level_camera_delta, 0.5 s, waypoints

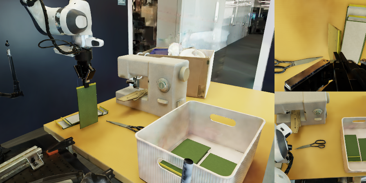R -230 281 883, 0 100 0, -73 0 68, 4. Camera 493, 0 33 94, 100 0 0

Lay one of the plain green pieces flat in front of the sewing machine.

R508520492500500500497
